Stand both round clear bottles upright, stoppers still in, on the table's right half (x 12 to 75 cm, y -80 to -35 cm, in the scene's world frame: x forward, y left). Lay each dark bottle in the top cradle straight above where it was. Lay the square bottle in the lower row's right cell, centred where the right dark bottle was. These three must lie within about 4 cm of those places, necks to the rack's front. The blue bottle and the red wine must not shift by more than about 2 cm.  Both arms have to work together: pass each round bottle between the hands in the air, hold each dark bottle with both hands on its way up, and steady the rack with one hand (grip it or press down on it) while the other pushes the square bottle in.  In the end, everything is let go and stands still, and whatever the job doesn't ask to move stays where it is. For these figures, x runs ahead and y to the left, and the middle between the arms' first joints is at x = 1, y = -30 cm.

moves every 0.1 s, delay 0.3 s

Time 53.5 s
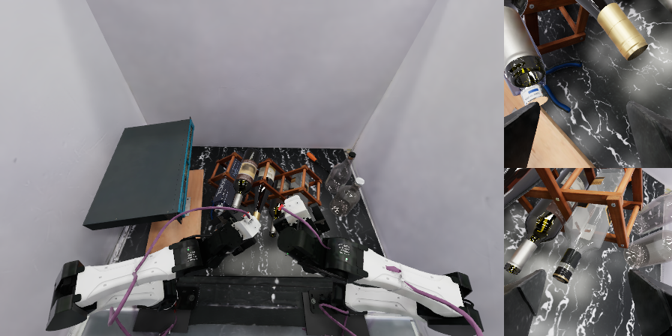C551 R547652324499537593587454519085 L493674325539549578563547438086

R482535479485530538500 L553517496540533529500
R487526484489523527500 L565514507540534528500
R494519489492514514500 L576511516539537527500
R498516492495508505500 L581510519538540526500
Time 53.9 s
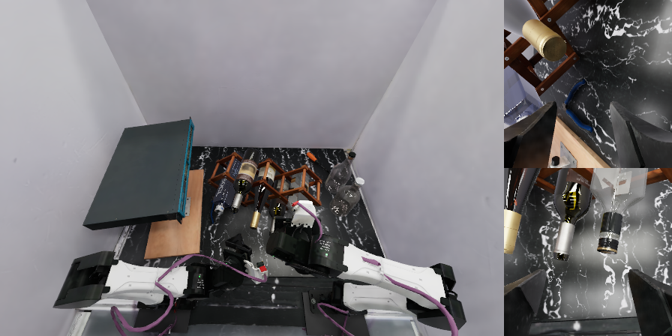C551 R542666319506554584600498494085 L500690315553540575514583446053

R501514495496504499500 L574500517533537520500
R503513495497502495500 L571488513529534512500
R504513496497501494500 L553477506521524503500
R505513496497501493500 L535477503514516498500
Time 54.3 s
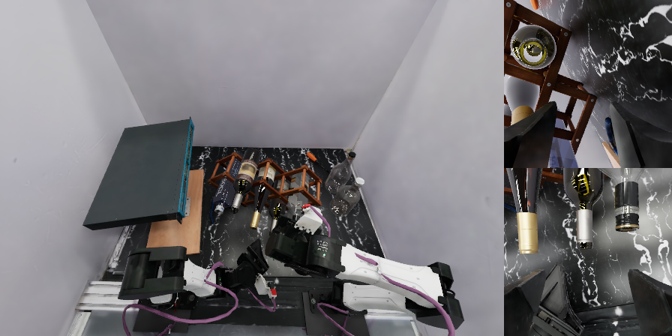C551 R538669316504561579593525475085 L516707317562542566458589483053

R504512497498500493500 L521480502508509496500
R504509497498500494500 L515485503505506495500
R503505498499500496500 L512487504503504495500
R502502499 L511488504503503495500
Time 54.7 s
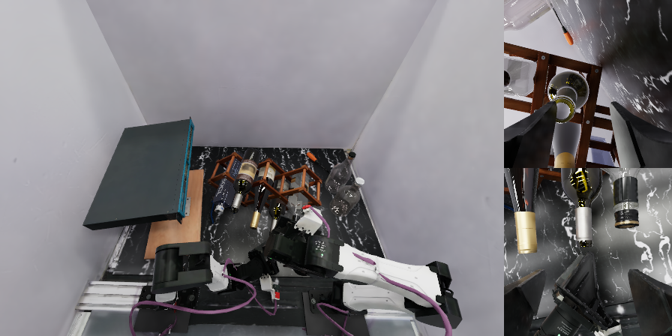C551 R538670315506562578593525473085 L529707319572538558448585508053

L509490504502502496500
L506493502501501497500
L503497501
hold
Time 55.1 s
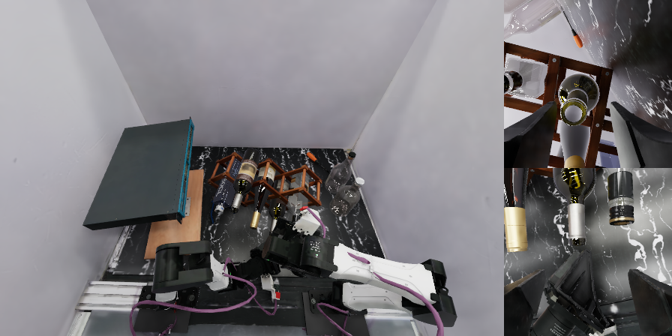C551 R538672315508563577594521473085 L531705319575535557450586513053

hold
hold
L499502500
hold
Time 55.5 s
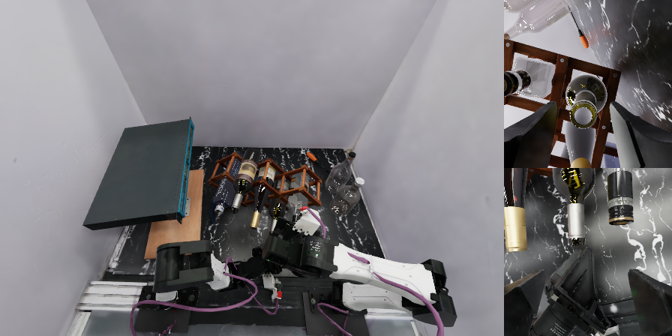C551 R538672315508563577594520473085 L532703320576533556452587514053

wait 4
L503500515
L508499530
L509499538
L509501535
L507505518500504504500
L507507505500505505500
L505508498500505505460
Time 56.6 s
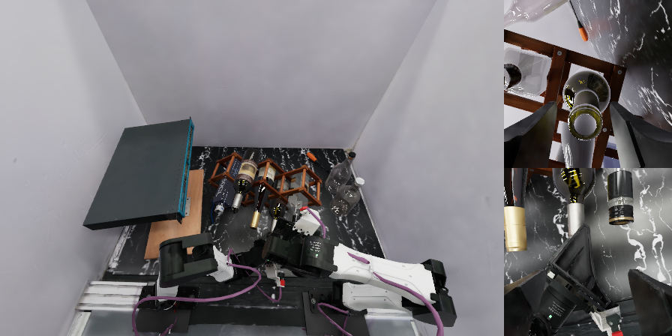C551 R538672314508563577594520473085 L534702328575531559454588512053

L503507497499504504460
L501506497499503504472
L502504497500503503487
L502503497500503503487
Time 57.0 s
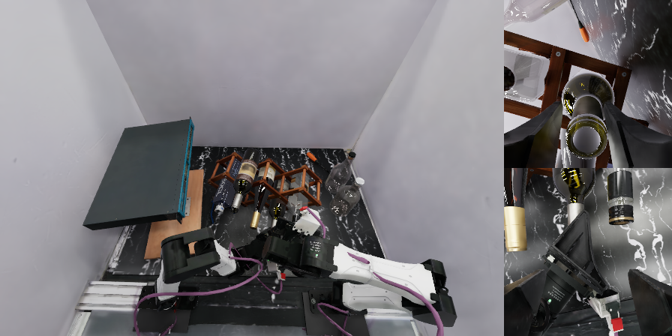C551 R538672314508563577594520473085 L535702333575531558454588512034

L502503497500503502487
L502503497500502502490
L502503497
L500502492
L499501487499502501490
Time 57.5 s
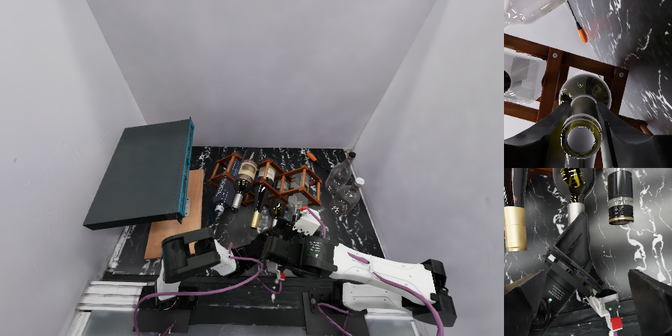C551 R538672314508563577594520473085 L535702333575532558453587513027

L494499475498502501490
L489498465498502501490
R500500501 L485497454498502501490
R499501501 L484496450498502500490
R491514504 L484494451
R483527507 L484493451498500498490
R474540511 L483493451498500497490
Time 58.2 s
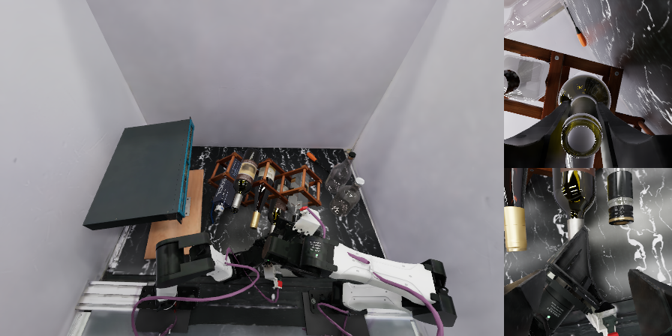C551 R538672314508563577594520473085 L533703325575535556450586514027

R466545515 L482492451498500496490
R469532514502500505500 L484492459498499495490
R474518512502500507500 L487491467498498494490
R482503509502500507500 L491490482498497494490
